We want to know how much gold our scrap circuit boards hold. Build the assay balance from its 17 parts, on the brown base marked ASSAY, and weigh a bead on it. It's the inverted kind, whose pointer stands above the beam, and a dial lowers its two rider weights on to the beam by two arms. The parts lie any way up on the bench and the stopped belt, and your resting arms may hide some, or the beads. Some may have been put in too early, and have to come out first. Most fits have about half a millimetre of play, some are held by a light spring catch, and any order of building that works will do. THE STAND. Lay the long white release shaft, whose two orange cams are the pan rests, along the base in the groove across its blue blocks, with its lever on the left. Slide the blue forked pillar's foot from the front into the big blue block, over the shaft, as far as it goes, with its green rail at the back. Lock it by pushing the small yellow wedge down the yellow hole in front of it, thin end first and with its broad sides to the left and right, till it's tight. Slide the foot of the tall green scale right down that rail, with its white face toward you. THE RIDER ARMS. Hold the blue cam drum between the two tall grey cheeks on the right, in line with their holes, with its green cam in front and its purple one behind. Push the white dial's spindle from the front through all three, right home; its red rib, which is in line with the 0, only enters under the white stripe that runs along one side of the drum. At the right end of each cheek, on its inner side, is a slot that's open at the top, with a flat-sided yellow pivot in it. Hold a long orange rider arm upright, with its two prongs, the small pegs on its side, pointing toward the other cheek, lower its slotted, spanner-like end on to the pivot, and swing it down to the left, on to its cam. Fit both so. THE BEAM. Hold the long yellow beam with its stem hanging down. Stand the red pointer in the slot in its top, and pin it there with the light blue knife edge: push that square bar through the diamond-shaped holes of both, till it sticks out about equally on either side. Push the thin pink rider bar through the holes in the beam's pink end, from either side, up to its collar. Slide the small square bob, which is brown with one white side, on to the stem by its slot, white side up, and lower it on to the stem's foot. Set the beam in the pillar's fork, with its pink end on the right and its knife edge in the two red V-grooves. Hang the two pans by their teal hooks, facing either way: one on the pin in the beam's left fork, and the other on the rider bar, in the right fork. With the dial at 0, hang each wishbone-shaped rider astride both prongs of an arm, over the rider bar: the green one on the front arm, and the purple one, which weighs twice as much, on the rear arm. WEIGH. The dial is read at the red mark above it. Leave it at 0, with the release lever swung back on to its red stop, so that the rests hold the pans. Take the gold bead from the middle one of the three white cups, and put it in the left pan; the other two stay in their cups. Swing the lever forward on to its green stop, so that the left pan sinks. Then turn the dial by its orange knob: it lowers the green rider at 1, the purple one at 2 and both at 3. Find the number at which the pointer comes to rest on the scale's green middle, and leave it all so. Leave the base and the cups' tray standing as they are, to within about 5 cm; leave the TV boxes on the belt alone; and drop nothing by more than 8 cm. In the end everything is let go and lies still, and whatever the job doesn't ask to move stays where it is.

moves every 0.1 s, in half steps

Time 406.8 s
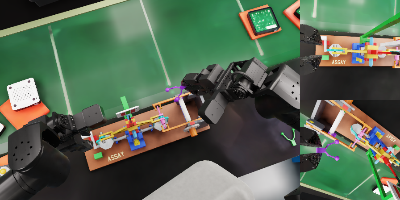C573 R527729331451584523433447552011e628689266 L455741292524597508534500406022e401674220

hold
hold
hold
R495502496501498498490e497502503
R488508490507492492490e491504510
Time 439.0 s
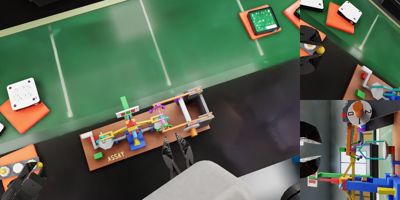C573 R517733294468486594405501467027e608707205 L410762275505576565577539449019e394644182

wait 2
L505500504503500497490e501506498
L521510513513494493490e502530494
L540520525523486488490e505564491
L569528528529482480490e510592488
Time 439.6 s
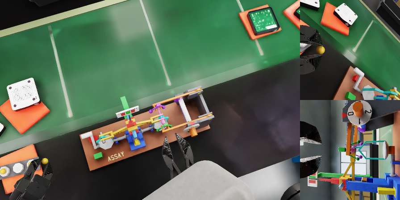C573 R517733294468486594405501467027e608707205 L414763278504569572581540457019e394649181

L587528531535478475490e520612489
L605528526539472470490e532628491
L621522516538468466490e545634495
L632516507533470462490e558628503
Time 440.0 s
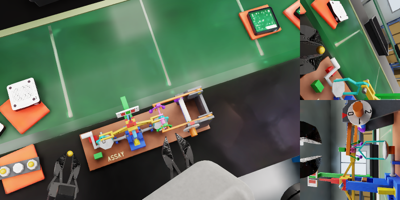C573 R517733294468486594405501467027e608707205 L437766285498542591595528489019e402677180

L634504501528472463490e564616509
L625498497524474463490e567602514
L613494493519478466490e562584515
L586494491514484475490e552562514
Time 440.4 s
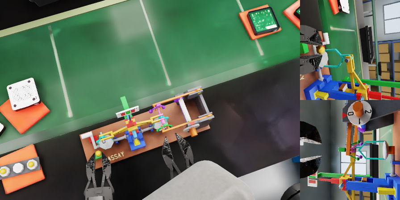C573 R517733294468486594405501467027e608707205 L459764284489527595599505511019e413695182

L555496492507492485490e533536508
L522502496e513514504
L506500500
hold
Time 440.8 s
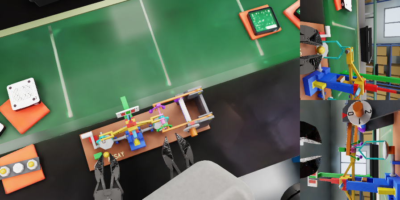C573 R517733294468486594405501467027e608707205 L464764284487526596599500513019e417699183

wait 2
L499504510
L497508518
L496510520
L496508520
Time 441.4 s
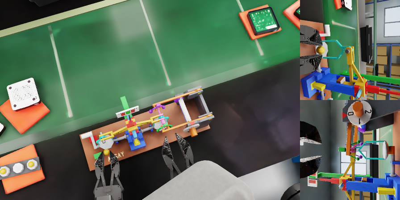C573 R517733294468486594405501467027e608707205 L464766286488526596599500513019e418700184

L497508518
L495506515
L496506513
L496506513
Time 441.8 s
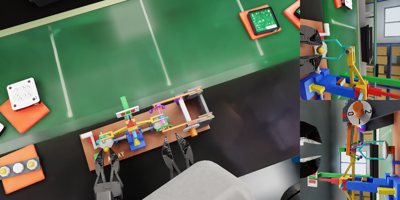C573 R517733294468486594405501467027e608707205 L464767289488526596599500513019e418701185

L496504511
L496504511
L496504511
L497504510
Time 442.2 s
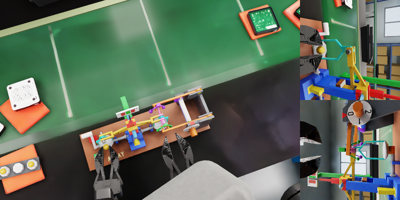C573 R517733294468486594405501467027e608707205 L463768291488526596599500513019e419702186

L497504510
L497504510
L498502508
L498502508
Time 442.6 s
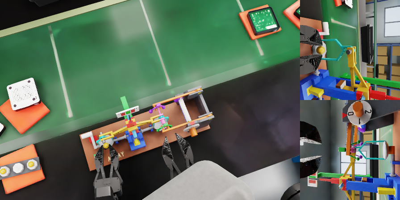C573 R517733294468486594405501467027e608707205 L463769292488526596599500513019e420703187

L498502508
L498502506
L498502506
L498504508
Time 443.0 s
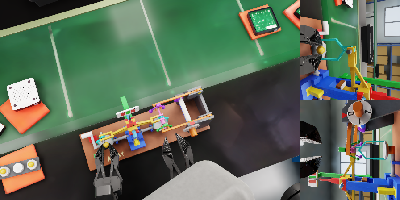C573 R517733294468486594405501467027e608707205 L463769293488526596599500513019e420703187

L498502508
L498502508
L498502508
L496502505
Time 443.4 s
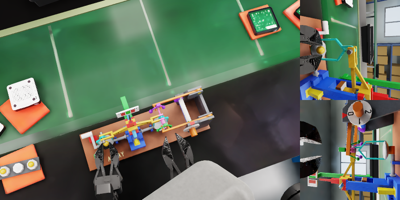C573 R517733294468486594405501467027e608707205 L463770294488526596599500513019e420703188

hold
hold
hold
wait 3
L500500500502500501514
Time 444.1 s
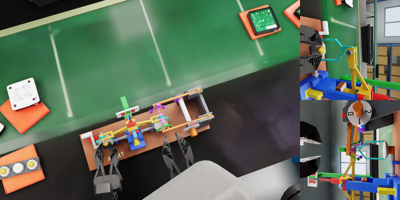C573 R517733294468486594405501467027e608707205 L462770294488526596599500513020e420703188

L500500500502500501508
L502500501500500500505
L500500500
hold
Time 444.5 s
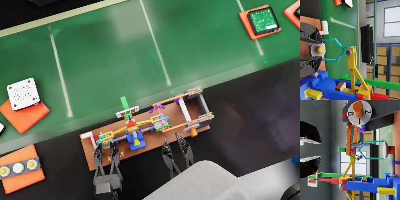C573 R517733294468486594405501467027e608707205 L462770295488526596599500513027e421704188

hold
L502498488
L503494476
L506494468
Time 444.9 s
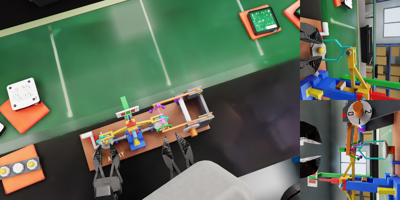C573 R517733294468486594405501467027e608707205 L462769293487525596599500513027e420703187

L506494468
L506494468
L506494468
L506496468
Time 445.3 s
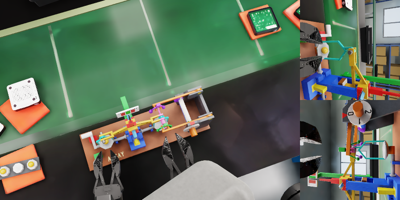C573 R517733294468486594405501467027e608707205 L463767286487525596599500513027e419701184

L505496470
L505496478
L504476489
L502456494
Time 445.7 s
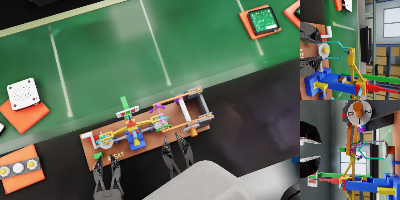C573 R517733294468486594405501467027e608707205 L464764283487526596599500513027e417699182

L501446498
L500444500
L500464500
L500488500
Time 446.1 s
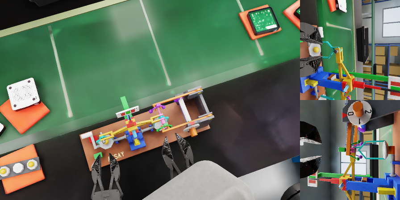C573 R517733294468486594405501467027e608707205 L464756283488526596599500513027e413695181

hold
hold
L499498497493508502500
L497494495487514502500
L493490496482522503500
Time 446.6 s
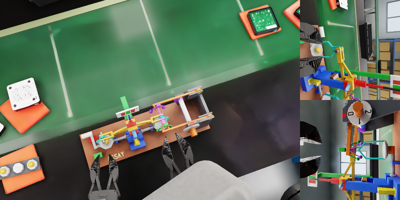C573 R517733294468486594405501467027e608707205 L464755282495532594600501505027e408689181

L493492496478528504500
L486492498477528506500
L487490502478528504500
L484490505480528504500
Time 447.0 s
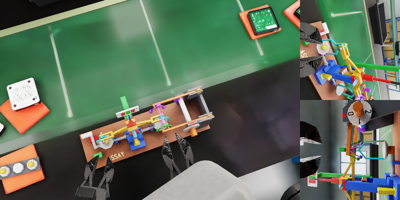C573 R517733294468486594405501467027e608707205 L463756281514549586599502483027e400674182

L481492507479528506500
L481496507477528506500
L482492511479528506500
L481494513481528507500
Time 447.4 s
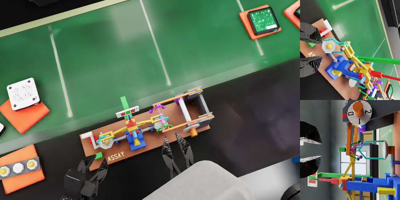C573 R517733294468486594405501467027e608707205 L460757280529564571592500462027e396663184

L481494513480528504500
L479496514479528506500
L475496520481528507500
L479498521480526504500
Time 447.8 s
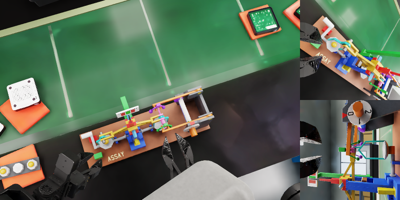C573 R517733294468486594405501467027e608707205 L457758281540576550582494443027e394661188

L479500521480526504500
L482500524480528504500
L480500525480528504500
L481502528480526504500
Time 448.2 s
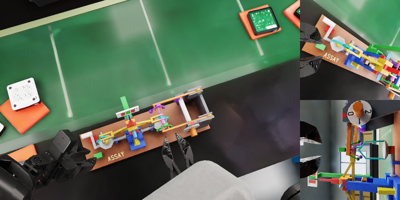C573 R517733294468486594405501467027e608707205 L453759283547584527568485429027e395667197

L481506528479526506500
L485508527478526504500
L486510525479526502500
L488508517487516502500
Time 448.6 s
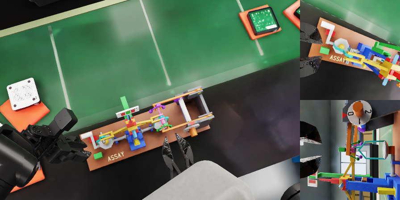C573 R517733294468486594405501467027e608707205 L450760287547588505555475420027e398672212

L489508515489514503500
L485512516484520504500
L489512522484518504500
L489512522487516502500
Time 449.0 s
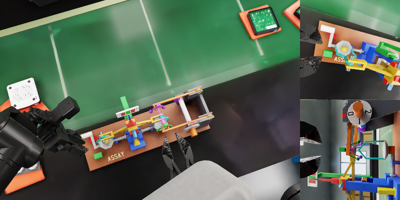C573 R517733294468486594405501467027e608707205 L447762289546589491546468417027e401673222

L487514523489514503500
L485514522489514503500
L490512520489514503500
L491510514493508502500
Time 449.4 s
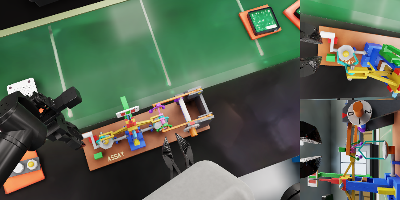C573 R517733294468486594405501467027e608707205 L445765294543588478537461416027e406673232

L494508513496504501500
L491508514496504501500
L495508517497504501500
L495508515497504501500
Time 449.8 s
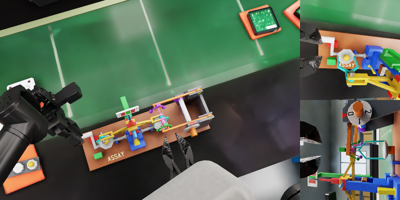C573 R517733294468486594405501467027e608707205 L443766297542587475535459416027e409674237

L495508511497504501500
L495508511497504501500
L495506509
L497504510497504501500
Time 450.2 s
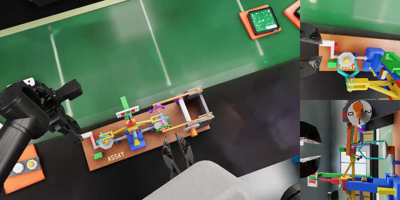C573 R517733294468486594405501467027e608707205 L442767299541587472533458416027e412674240

L496504507
L498504508
L496504507497502501500
L498504508
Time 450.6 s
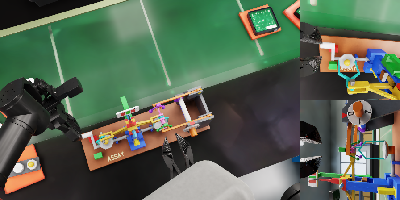C573 R517733294468486594405501467027e608707205 L442768300540587471532457416027e414675243

L498504508
L496504505497502501500
L496504505
L498504508498504499500
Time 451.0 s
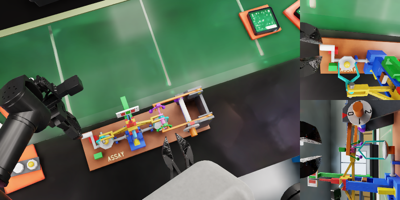C573 R517733294468486594405501467027e608707205 L441768301540586469531456416027e416675245

L496504505
L498504508
L498504506497502501500
L498504506
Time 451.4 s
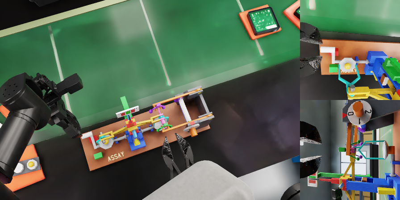C573 R517733294468486594405501467027e608707205 L441769303539586468530455416027e418676247

hold
hold
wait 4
L501506496
L504512495
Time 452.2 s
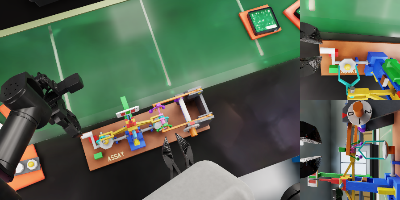C573 R517733294468486594405501467027e608707205 L441770303539586467530455416027e419676248

L507514492
L507514492
L506514494
L506514494
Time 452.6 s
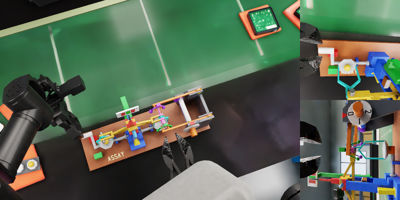C573 R517733294468486594405501467027e608707205 L442772302539586467530455416027e419677247

L506512494
L506510494
L506508494
L506508495
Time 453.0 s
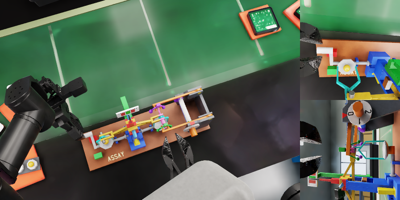C573 R517733294468486594405501467027e608707205 L442774301539586467530455416027e420678247

L504510495
L504510495
L506510494
L506508495
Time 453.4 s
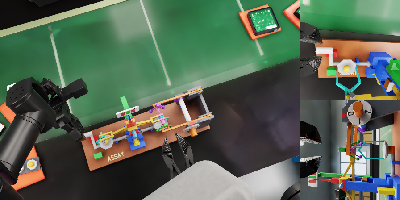C573 R517733294468486594405501467027e608707205 L443775301539586468530455416027e420678247

L506508495
L506508495
L506508495
L506508495
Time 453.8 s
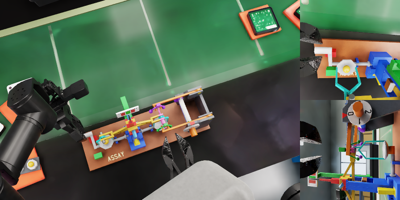C573 R517733294468486594405501467027e608707205 L443776300539586467530455416027e420679247

L506508495
L503506497
L503504497
L503502497
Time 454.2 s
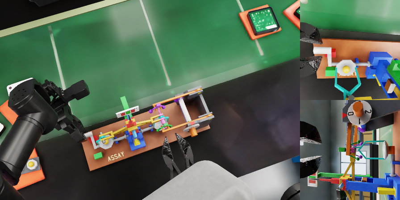C573 R517733294468486594405501467027e608707205 L444777300539586467530455416027e420679247

hold
hold
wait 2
L498500499500502500492
L498500499500502500492
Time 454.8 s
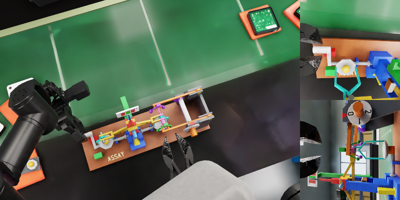C573 R517733294468486594405501467027e608707205 L444777300539586467530455416025e420679246

L500500500500500500494
hold
hold
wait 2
L501492498508500502500
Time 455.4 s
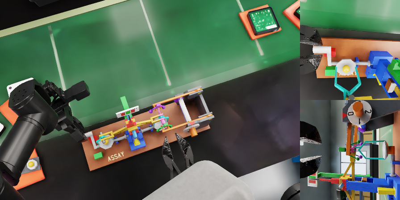C573 R517733294468486594405501467027e608707205 L444777300538587468530456416019e419679245

L501484496515500507500
L502478492517500505500
L505476489517502505500
L506478487517502505500
